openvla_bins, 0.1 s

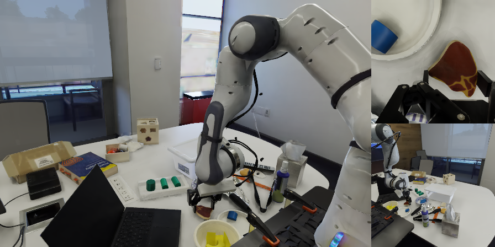R 73 349 936, -3 94 35, -96 6 -26, 73. Camera 664, 3 -94 -34

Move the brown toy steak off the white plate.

128 128 128 127 128 128 97
